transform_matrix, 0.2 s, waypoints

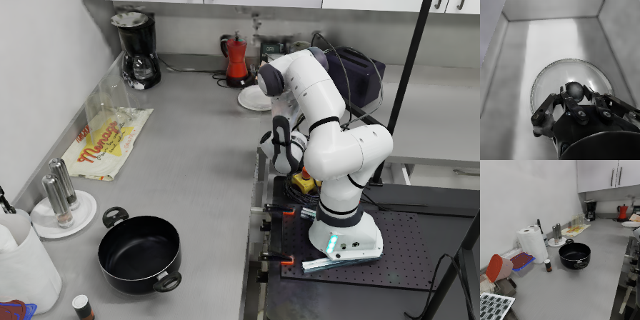R 15 -416 -134, -64 6 -77, 9 100 0, 47. Camera 202 880 1108, 7 -76 -64, -100 -10 0
matrix: -0.764 0.088 -0.639 0.015 0.068 0.996 0.056 -0.416 0.642 -0.001 -0.767 -0.134; gripper: 0.047

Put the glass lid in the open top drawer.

matrix: -0.762 0.094 -0.641 0.014 0.072 0.996 0.059 -0.415 0.643 -0.001 -0.765 -0.135; gripper: 0.013
